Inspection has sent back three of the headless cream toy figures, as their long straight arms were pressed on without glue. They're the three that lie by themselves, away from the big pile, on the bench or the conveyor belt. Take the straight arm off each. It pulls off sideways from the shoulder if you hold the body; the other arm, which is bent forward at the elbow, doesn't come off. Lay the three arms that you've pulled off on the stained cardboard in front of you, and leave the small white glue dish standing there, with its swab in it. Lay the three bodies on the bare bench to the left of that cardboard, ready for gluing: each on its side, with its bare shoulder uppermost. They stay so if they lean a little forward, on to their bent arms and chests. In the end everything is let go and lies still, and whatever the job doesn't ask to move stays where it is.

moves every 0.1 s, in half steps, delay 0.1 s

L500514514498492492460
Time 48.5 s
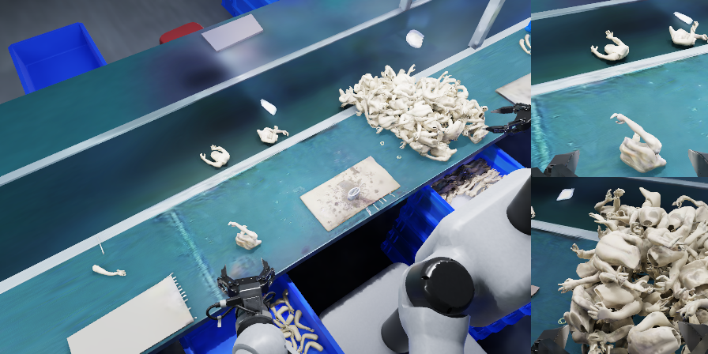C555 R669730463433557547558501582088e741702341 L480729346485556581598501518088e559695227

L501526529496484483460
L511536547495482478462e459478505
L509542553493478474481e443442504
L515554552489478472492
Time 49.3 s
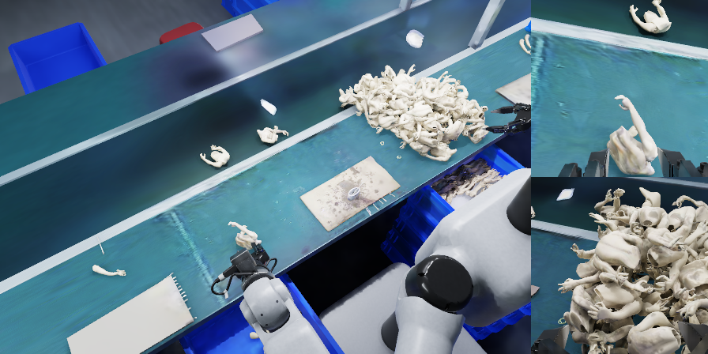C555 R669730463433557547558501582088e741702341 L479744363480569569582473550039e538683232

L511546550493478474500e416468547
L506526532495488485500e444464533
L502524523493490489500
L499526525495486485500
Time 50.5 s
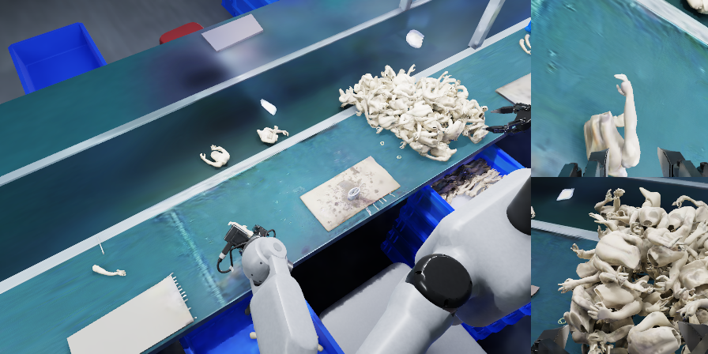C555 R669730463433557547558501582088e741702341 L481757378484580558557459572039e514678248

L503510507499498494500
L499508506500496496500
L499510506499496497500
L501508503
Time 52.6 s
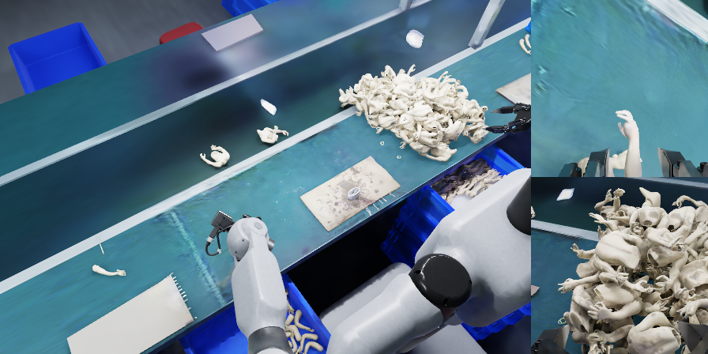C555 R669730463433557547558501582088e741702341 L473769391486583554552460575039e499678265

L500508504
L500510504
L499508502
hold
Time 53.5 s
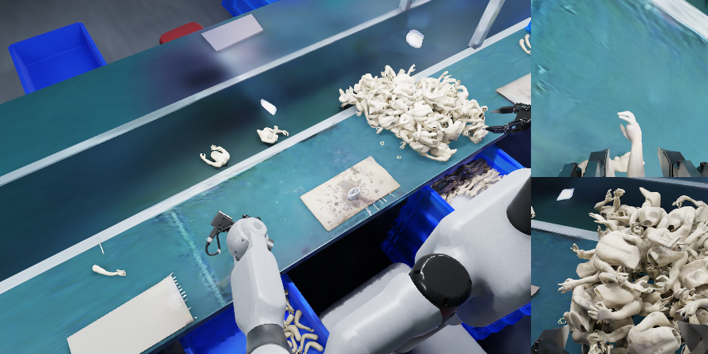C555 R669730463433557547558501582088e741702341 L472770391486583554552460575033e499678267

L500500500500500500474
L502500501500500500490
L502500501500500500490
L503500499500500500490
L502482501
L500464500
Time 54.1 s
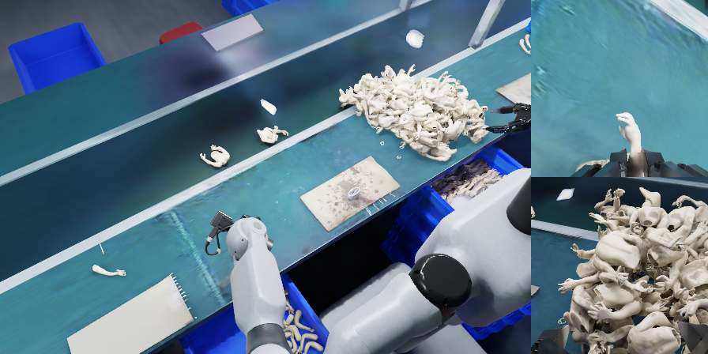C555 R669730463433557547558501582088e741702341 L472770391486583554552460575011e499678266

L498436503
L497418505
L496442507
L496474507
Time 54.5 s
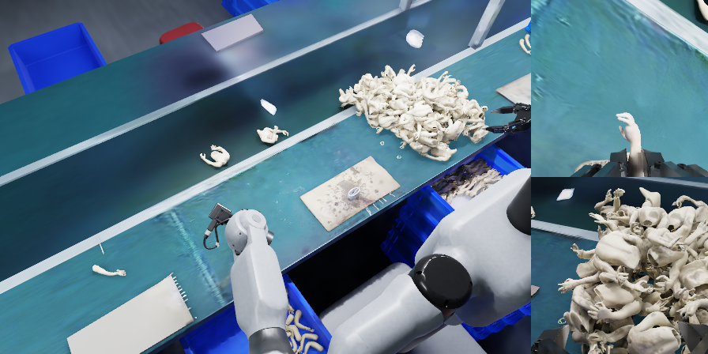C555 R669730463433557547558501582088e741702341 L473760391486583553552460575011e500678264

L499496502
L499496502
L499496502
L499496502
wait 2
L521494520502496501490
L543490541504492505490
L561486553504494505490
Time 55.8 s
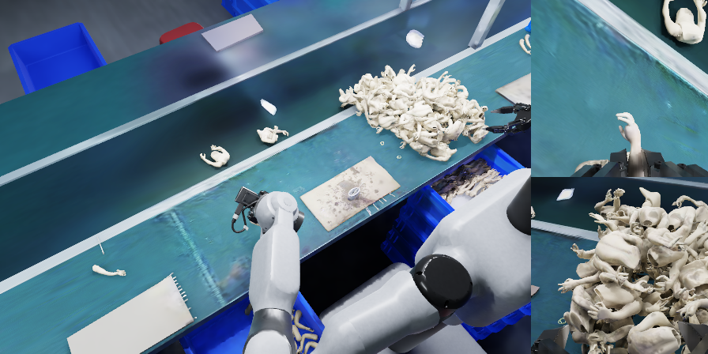C555 R669730463433557547558501582088e741702341 L485755404476580555546459579011e495678274

L561490550505494503490
L557492548505494503490
L555494544502494504490
L547494539502496504490
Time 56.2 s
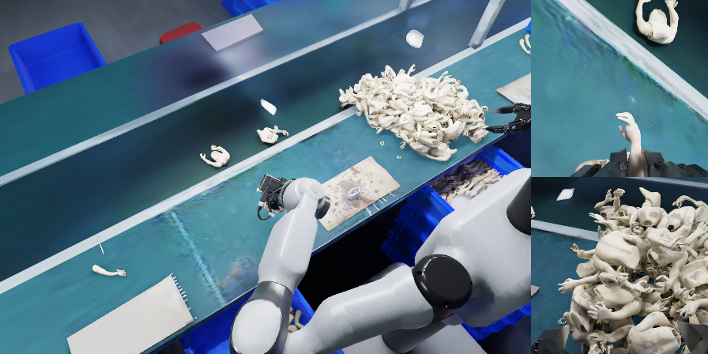C555 R669730463433557547558501582088e741702341 L495752413470577556542458580011e490678286

L539494532503496502490
L521498515
L519498514
L517498515501498503490
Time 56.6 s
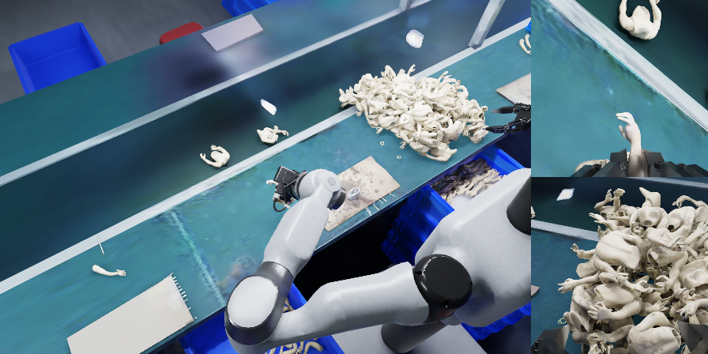C555 R669730463433557547558501582088e741702341 L502751419467576557540457581011e487678296

L517498518
L518500513502498501490
L513500510
L512500507
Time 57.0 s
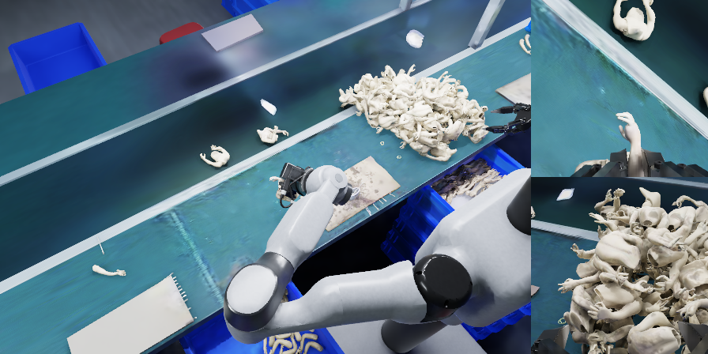C555 R669730463433557547558501582088e741702341 L504750421465575557539457581011e487678301

L507500507500498500490
L509500508
L509500508
L506500509502498501490
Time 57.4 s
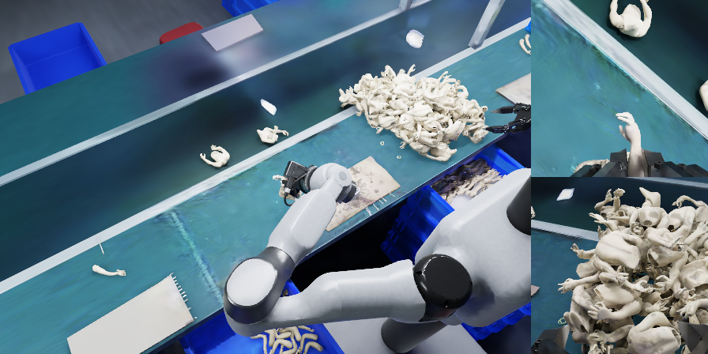C555 R669730463433557547558501582088e741702341 L507750423465575556539457581011e486678304

L503500507
hold
hold
hold
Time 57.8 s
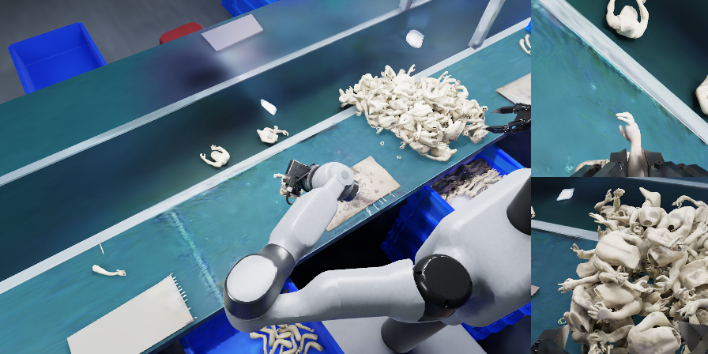C555 R669730463433557547558501582088e741701341 L507750424464574557538456581011e486678306

hold
R496498502e502498504
R486496508500496500500e507492516
R473494514500492500500e514484535
R460490522500490500500e519476552
R446490525499486502500e521468568
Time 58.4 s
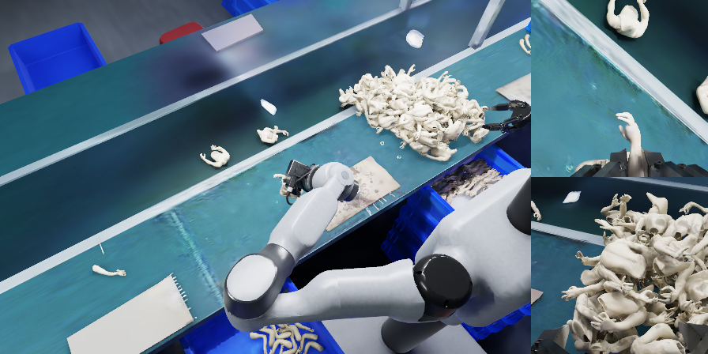C555 R664728466431557545555501584088e743699347 L507750424464574557538456581011e486678306

R428488528499482502500e521462584
R415492530498480503500e516458599
R400494527498478503500e510456612
R391500524493480503500e499454622
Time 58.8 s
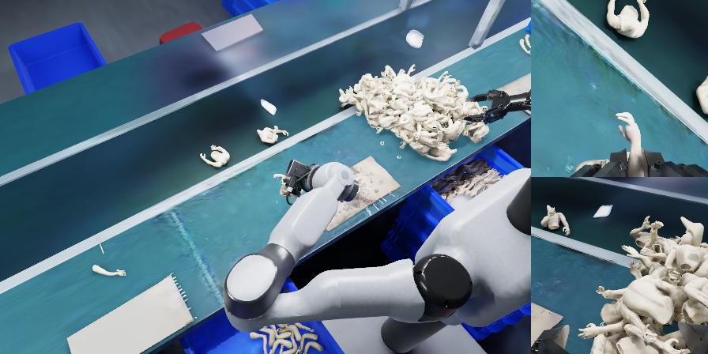C555 R648725472424555534543502590088e746691366 L507750424464574557538456581011e486678306

R374504516491478504500e487456634
R364510507491476504500e474458639
R355516499488476504500e459460642
R346524486485478505500e443466644
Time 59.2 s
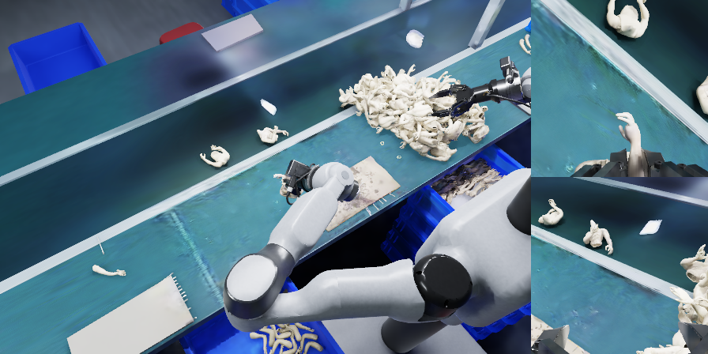C555 R620726474418554518527509596088e742682394 L507750424464574557538456581011e486678306

R343532472483478504500e427474639
R341538457482478503500e413484632
R341542448482482503500e402490623
R347546435481482500500e393496610
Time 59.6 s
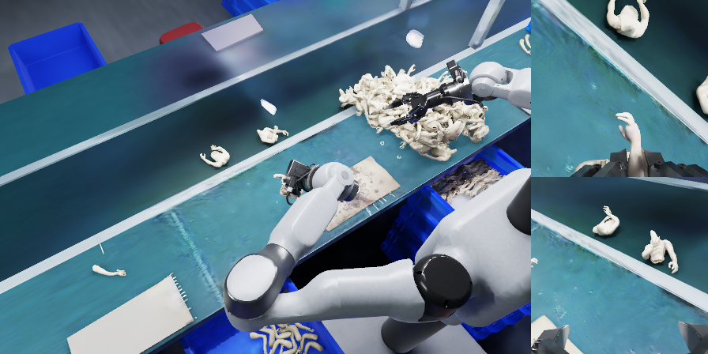C555 R585732467414552498511522597088e726678422 L507750424464574557538456581011e486678306

R354548420479482499500e385506598
R363550414479486499500e384512583
R374550407480488497500e384516569
R388550404482488496500e388520555
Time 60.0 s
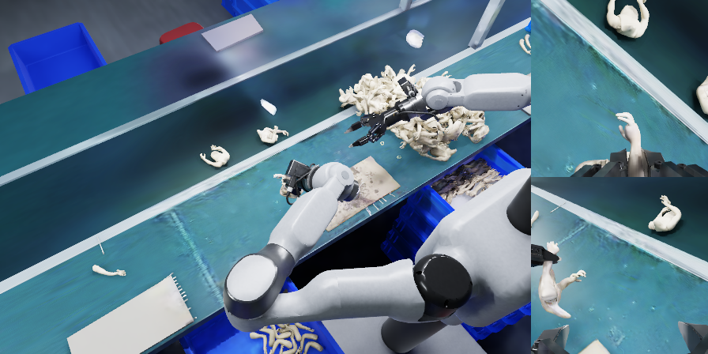C555 R555741449416550480500536593088e703679442 L507750424464574557538456581011e486678306

R401546405483488497500e395522543
R417542410486490496500e405522530
R434536421488494497500e421520521
R449526435489494498500e437516515
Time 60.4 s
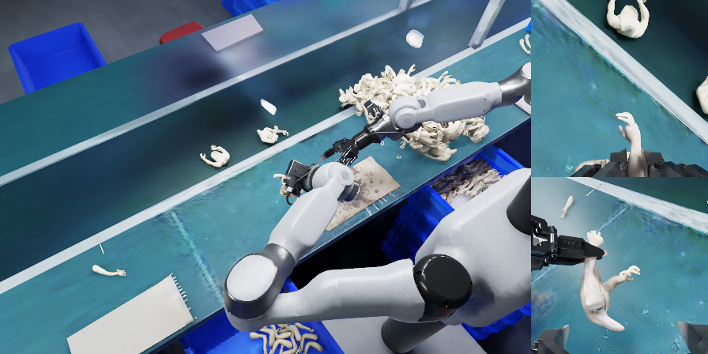C555 R534749430419549468493547588088e682683450 L507750424464574557538456581011e486678306

R466522453493496496500e453512508
R479512477e473508505
R491506492e490504501
hold
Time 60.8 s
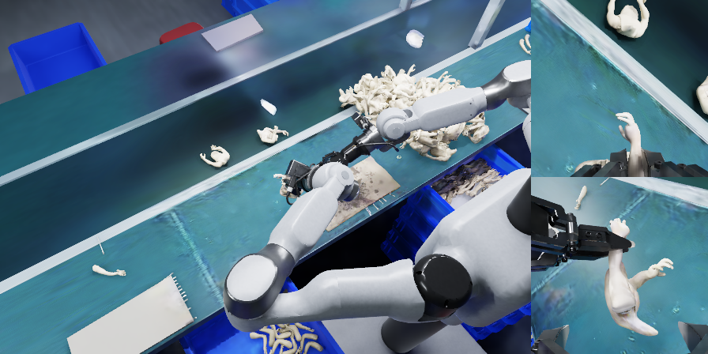C555 R528753421421549464492551586088e673685452 L507750424464574557538456581011e486678306

hold
hold
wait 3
R483504497500500500473
R467508493502498501473
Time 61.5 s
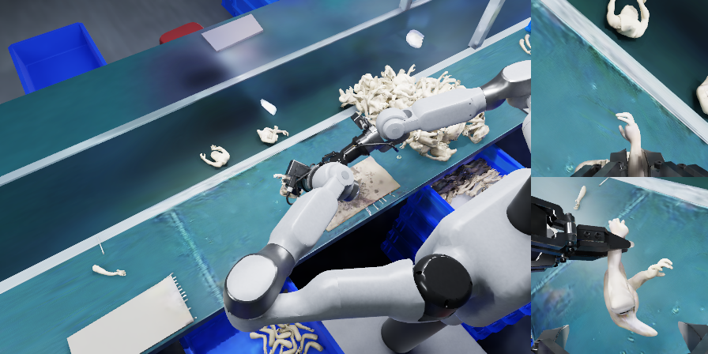C555 R527753421421549464492551586083e672685452 L507750424464574557538456581011e486678306

R459510491503498502482
R458512495506500501500e447482505
R461518490e446478504
R467522489
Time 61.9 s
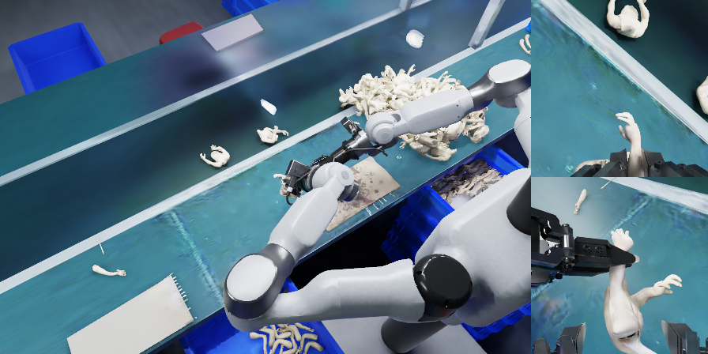C555 R519755418420549464491549587061e663685453 L507750424464574557538456581011e486678306

R475522491
R479518492
R486514496e472486499
R492510497e477480500
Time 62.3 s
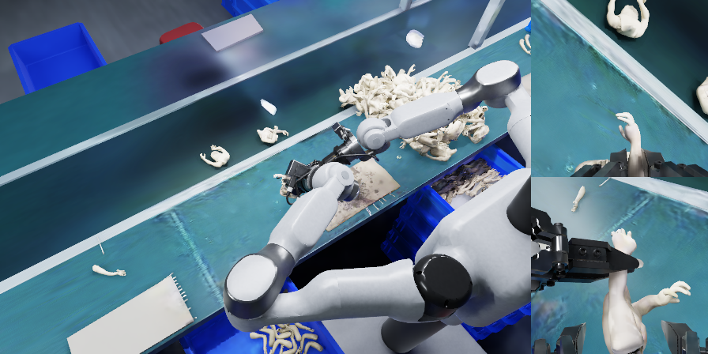C555 R513758416420549465491548587061e656685453 L507750424464574557538456581011e486678306

R499506502501498498460
R499502502500500500460
R501502503500500500460
R503502499500500500469
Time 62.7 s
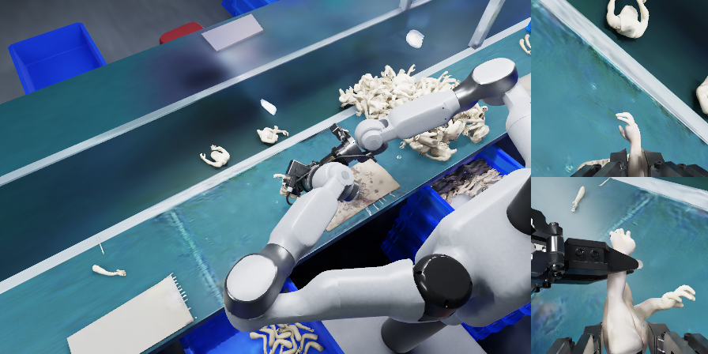C555 R512759416420549464491549587032e653683453 L507750424464574557538456581011e486678306

R502502501501500498469
R502502501501500498470
L502492504
L506484509
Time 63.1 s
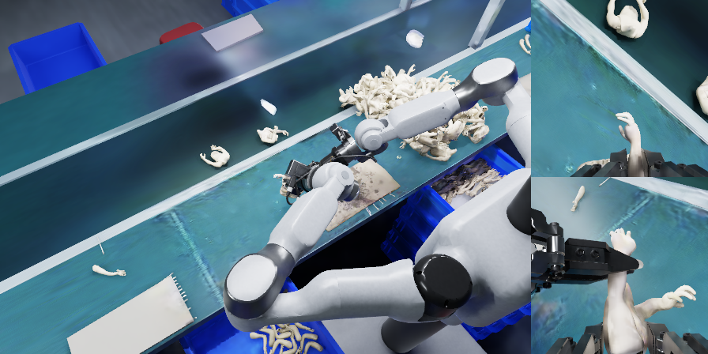C555 R512759416420549464491548587031e653683453 L507750424464574557538457582011e486678306

L509474513
L511468516
Re491482499 L512468519
R501504498e488480500 L512468522
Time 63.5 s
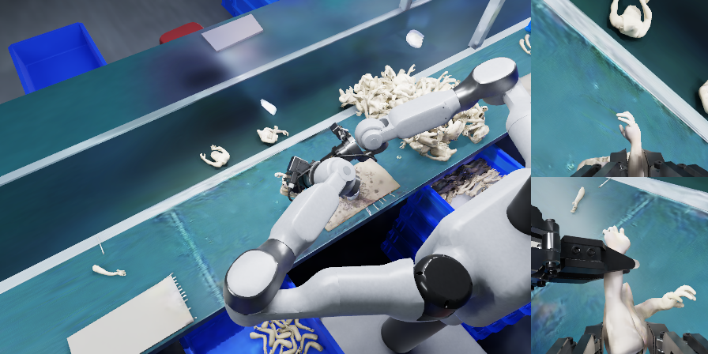C555 R512758417420549465491548587031e653682453 L508748424463575554537458583011e486677308

R503508495 L513470520
R503508492 L510474518
R500500496 L505484508
R499496497 L503486507
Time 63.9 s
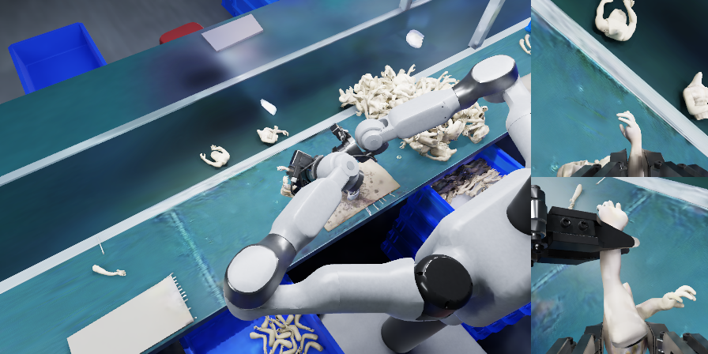C555 R513760417421550465492548587031e652680453 L510744427464574556538457582011e486676311

L503484507
Re491486499 L505486508
Re491486499 L503490507
L500492504
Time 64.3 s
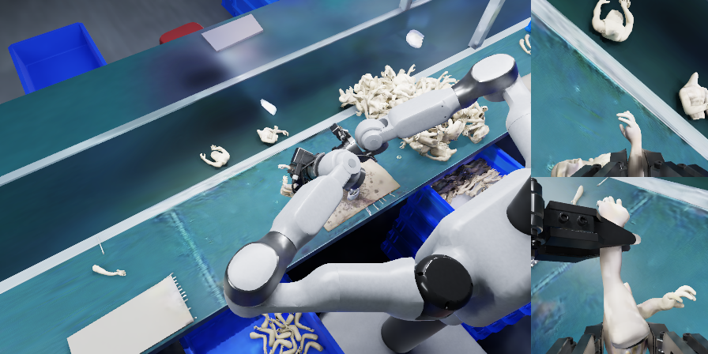C555 R512759416421549465491548587031e651679453 L510743427464574556538457582011e486675312

L498494503
L500494504
L501494503
L501494503
L499496502
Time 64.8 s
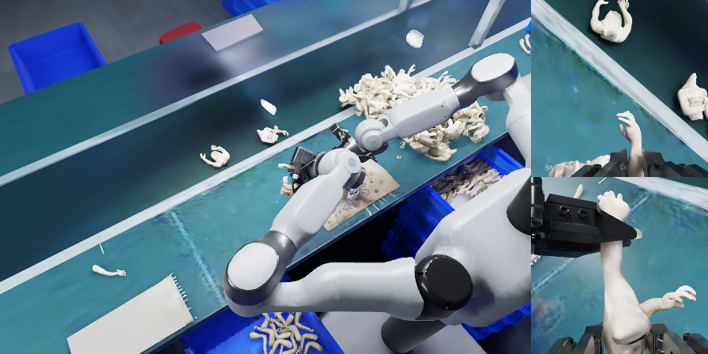C555 R513759416421550465491548587031e651678453 L510742428464574556538457582011e486675312

hold
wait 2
R514512497 L508482498
R530524493 L515464498
R532536490497500498490 L519458493501504498490
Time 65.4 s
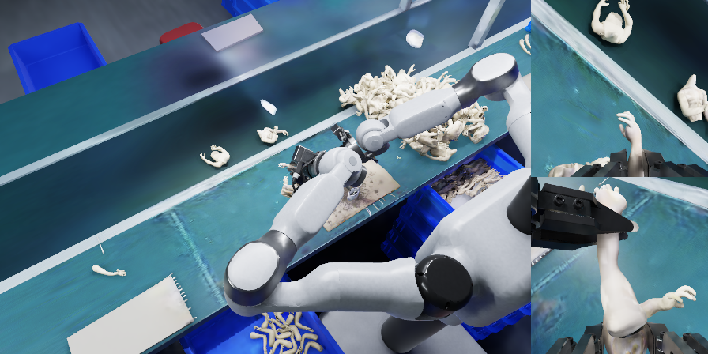C555 R514760416420549465491548587031e652679453 L511740427464574556538457582011e486674311

R523540486494502499490 L517462485
R482534487488504497490 L493490465497508493490
R451532488484504495490e439520492 L478518453496512488490
R444518496488504497490e437510491 L468526454496506491490
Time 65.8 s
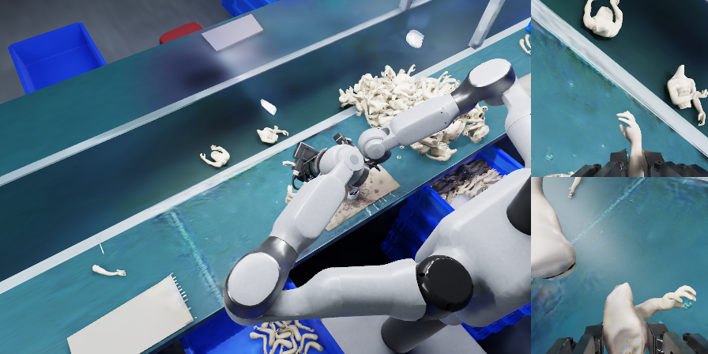C555 R514767412421548462493555583031e651683453 L512735423470576557541456580011e487673304

R455520505492504497490 L472532454496508491490
R457524504490504496490 L471540449496512488490
R453524499489504495490 L462546441494510487490
R469512504495504497490e468502492 L474530462495504492490
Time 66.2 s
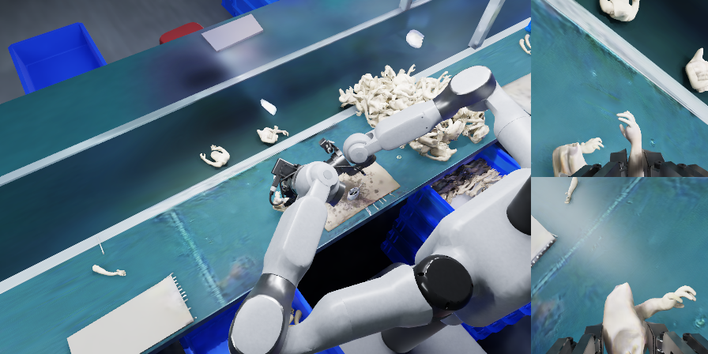C555 R505771410421547460496561579031e640686451 L507741414481579558545455577011e490676286

R487512509e480494494 L475528465495502492490
R496518507 L474536455495510490490
R497522505 L459546441493508489490
R498514503 L474530462495504492490
